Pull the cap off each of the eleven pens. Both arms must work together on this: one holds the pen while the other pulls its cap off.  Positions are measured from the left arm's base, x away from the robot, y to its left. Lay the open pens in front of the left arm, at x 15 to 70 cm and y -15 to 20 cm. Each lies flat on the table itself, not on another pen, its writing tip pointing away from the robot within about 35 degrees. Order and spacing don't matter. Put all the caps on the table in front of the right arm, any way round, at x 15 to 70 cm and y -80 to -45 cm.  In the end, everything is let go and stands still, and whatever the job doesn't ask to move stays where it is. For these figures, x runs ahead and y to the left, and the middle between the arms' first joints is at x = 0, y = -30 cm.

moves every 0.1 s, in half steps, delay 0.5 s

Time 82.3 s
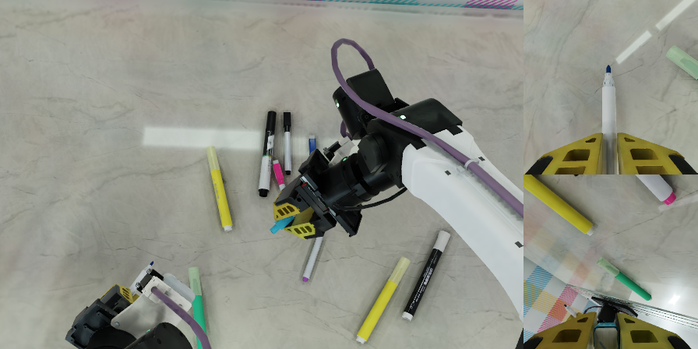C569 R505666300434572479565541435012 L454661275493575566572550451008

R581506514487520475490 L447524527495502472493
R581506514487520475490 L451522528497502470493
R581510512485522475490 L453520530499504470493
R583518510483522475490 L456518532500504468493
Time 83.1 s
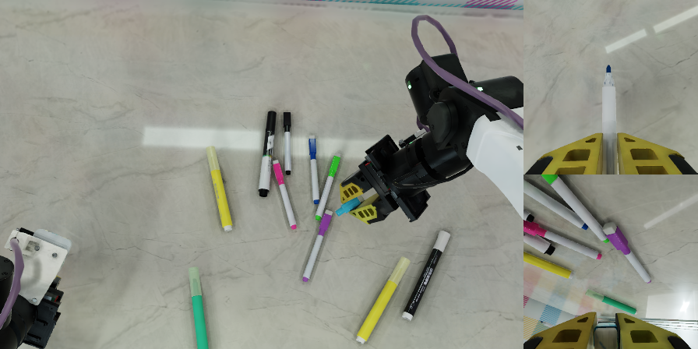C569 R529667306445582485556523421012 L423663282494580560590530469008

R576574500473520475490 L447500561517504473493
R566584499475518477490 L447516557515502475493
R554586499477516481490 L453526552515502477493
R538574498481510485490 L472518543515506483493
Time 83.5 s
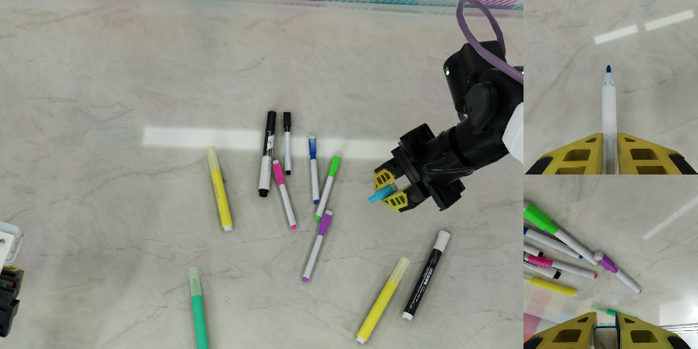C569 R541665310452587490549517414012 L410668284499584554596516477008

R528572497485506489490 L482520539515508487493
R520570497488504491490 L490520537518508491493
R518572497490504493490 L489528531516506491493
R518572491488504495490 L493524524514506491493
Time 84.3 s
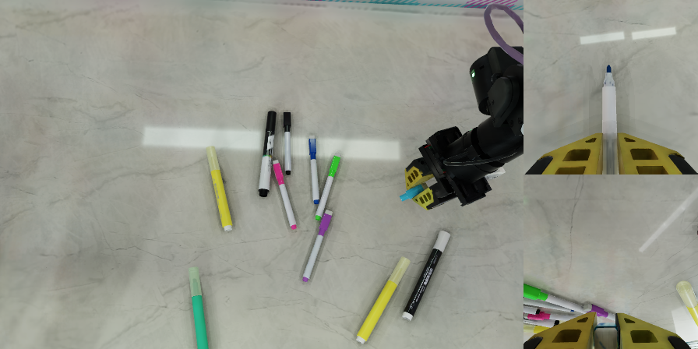C569 R554675312461591488539505408012 L395676291509583555599500485008

R511564481486502495490 L514536499506506492493
R511564481486502495490 L514534499506506492493
R511564483486502495490 L514534497506506492493
R511562483486502495490 L514530497504506492493
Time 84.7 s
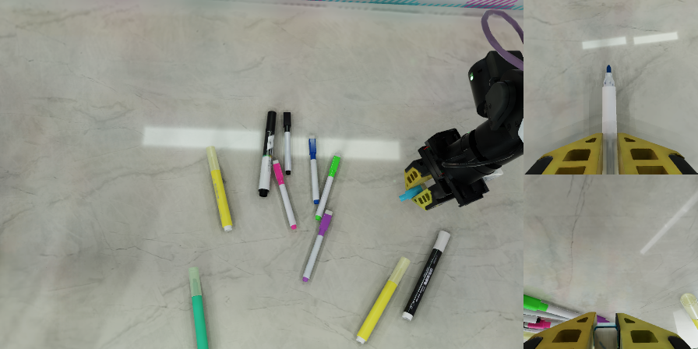C569 R555678313461591489539505408012 L393678294508581557599501485008

R511558483486502495490 L514526495504506490493
R511554481486502495490 L514520495504506490493
R511552481486502495490 L516520495504506490493
R511552481484502495490 L516520495504506492493
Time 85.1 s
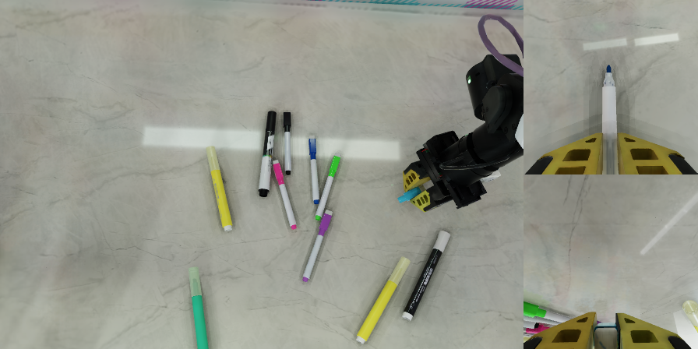C569 R555679313461591489539505408012 L392681295508581558599502485008

R511552481484502495490 L516520495504506492493
R511546481486502495490 L514516495504504492493
R509528488492502496490 L510508498504504494493
R506508496 L504502502
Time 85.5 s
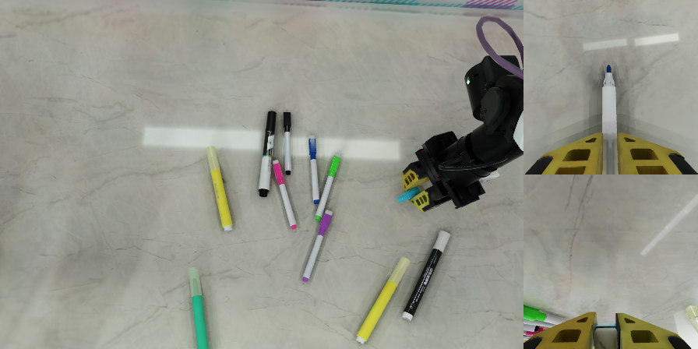C569 R555680313461591489539505408012 L392682295508581558599501484008

R502498504
R500496502
R498496500
R498496500
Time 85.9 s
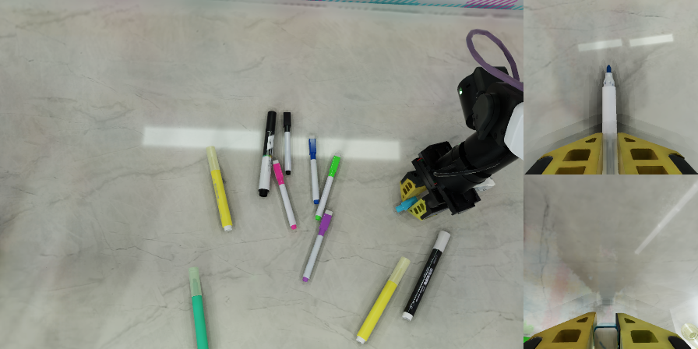C569 R556687311463591483538499408012 L394684294511580559599498483008

hold
R498496500
hold
hold
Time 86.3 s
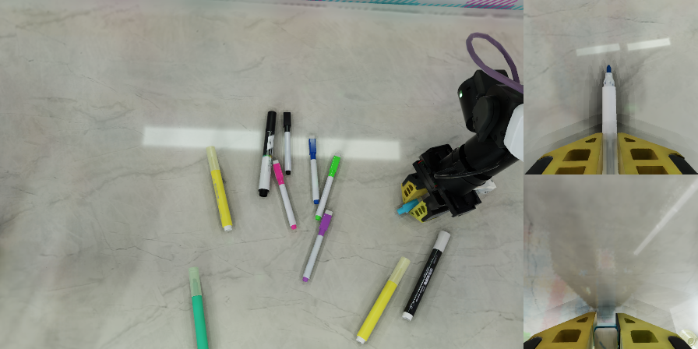C569 R557687310463591483538498407012 L394684294513579560598498481008

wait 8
R498498500500500500514 L500500498498498500514
R500498500500500500511 L500500498498498500510
R500498502500500500508 L500500498498498500507
hold
hold
hold
R500486502 L500484498
R500476502 L502470500
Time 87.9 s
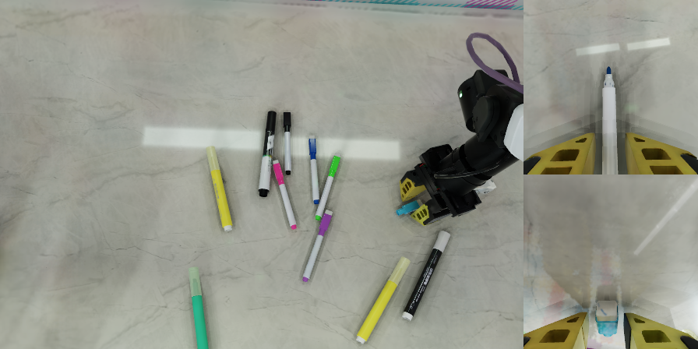C569 R557687310463591483538498407022 L394684294513579560598498482018

R500452502 L506440502
R500430502 L508408508
R500414500 L523396513508502504500
R500404496 L541402510506504502500
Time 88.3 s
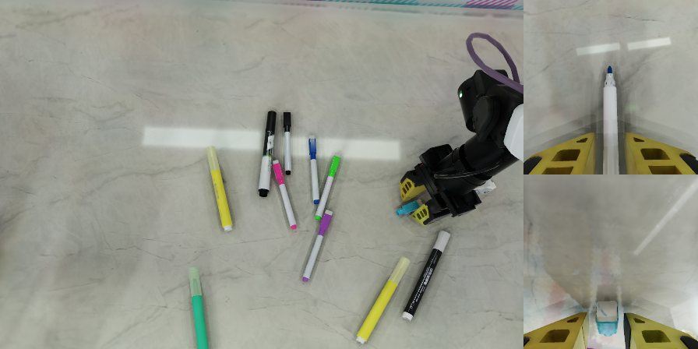C569 R557687310463591483538498407022 L394684294513579560598498482018

R500406494 L566428501502506498500
R500412492 L576444496
R499432488 L582456498502502498513
R501446488 L582464498504500498513
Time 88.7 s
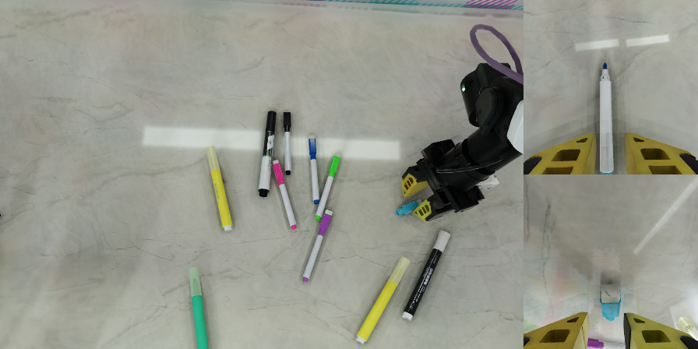C569 R557684311463591482538497407022 L395678293512580559598498483017

R501460488 L582478494504498498508
R502468492 L582492490
R500472496 L582496490502494498500
R500472498 L578492494506494498500
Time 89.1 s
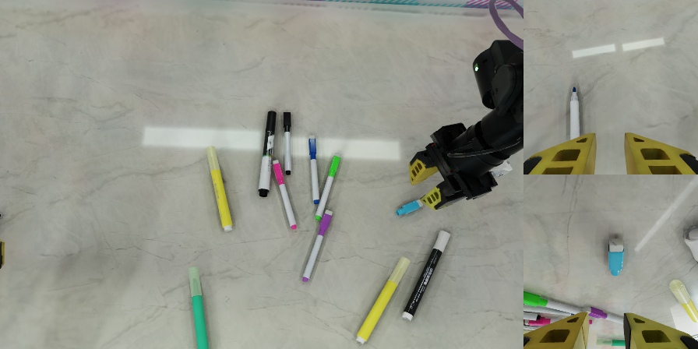C569 R557673312463592483538498407022 L406668293515579559597498478020

R500474498 L574488500508492498500
R502474500 L574482506512492499500
R500476500 L575478512514492499500
R500482502 L577476516518492497500
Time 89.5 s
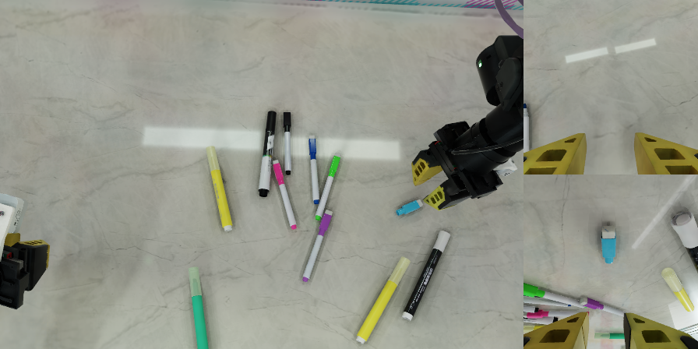C569 R557671311463591481538496407022 L421666292519579559596498473030

R500492500 L577476518518490495500
L579476520518490495500
R502504500 L581478522518492495500
R500504500 L583470526520492493500
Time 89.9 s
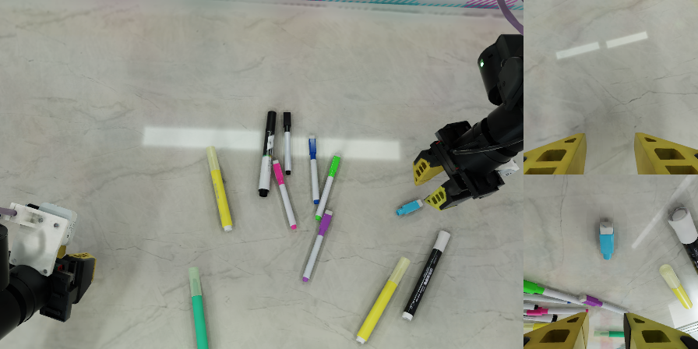C569 R557669311463591482538497407022 L436668288521580555595496469030

R500504500 L590462532524492491500
R500504500 L596452537525492489500
R502504500 L602448541525492487500
R502504500 L604448539525492485500
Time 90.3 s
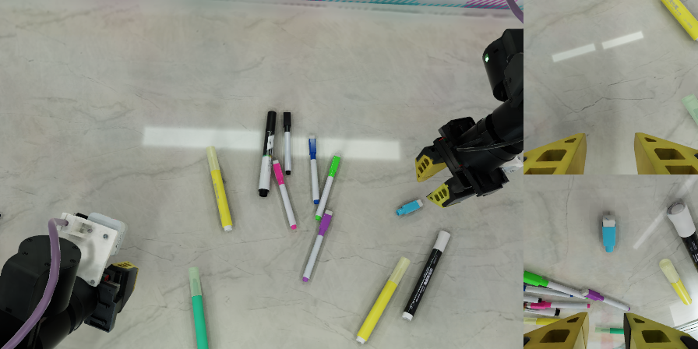C569 R557667311463591483538498407022 L450669285522580555594498466030

R500504500 L604450535523494485500
R500504500 L606452531523494485500
R500504500 L608454531521496485500
R500504500 L610454529521496485500
